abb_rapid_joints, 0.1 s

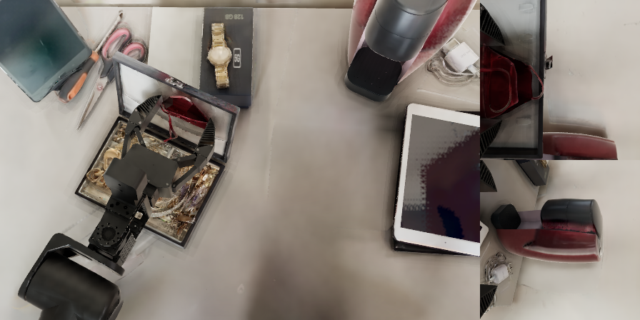R joints 24 -9 -47 -161 -27 62 38, 368 -331 218, 93 27 -27, 28 -96 1, 94. L joints 7 35 -16 -124 28 15 2, 498 116 119, 87 -48 -9, -49 -87 -2, 83. Camera 173 55 954, 27 -2 -96, -6 -100 0
T_ROB_R: MoveAbsJ [24.2,-8.8,-47.5,-160.6,-27.0,61.6,37.6], vmax, fine, tool0;
T_ROB_R: g_MoveTo 94.4;
T_ROB_L: MoveAbsJ [6.8,35.3,-16.2,-124.2,27.8,15.1,1.9], vmax, fine, tool0;
T_ROB_L: g_MoveTo 82.8;

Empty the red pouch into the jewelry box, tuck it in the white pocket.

T_ROB_L: MoveAbsJ [7.5,35.2,-16.8,-122.6,27.0,13.5,1.4], vmax, fine, tool0;
T_ROB_L: g_MoveTo 75.6;
